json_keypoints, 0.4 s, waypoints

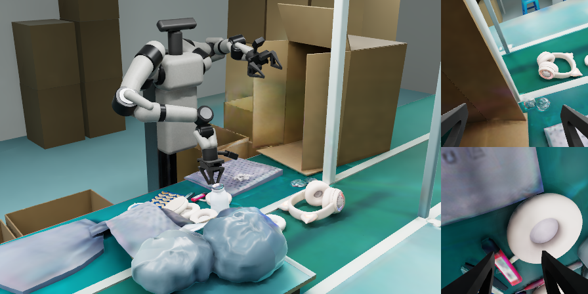R 356 -119 61, 17 -4 -98, 96 -21 18, 45. L 280 261 415, 93 -3 -37, -14 -95 -28, 89. Camera 1647 -1211 818, -71 62 -34, 66 75 0
{"right": {"points": [335.4, -114.2, 178.6, 325.0, -112.0, 54.7, 387.7, -126.0, 66.4]}, "left": {"points": [168.5, 264.3, 458.9, 272.5, 209.0, 399.6, 287.7, 312.9, 430.2]}}

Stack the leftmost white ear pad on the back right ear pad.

{"right": {"points": [341.3, -114.0, 144.4, 330.0, -112.0, 20.4, 393.9, -125.5, 32.1]}}
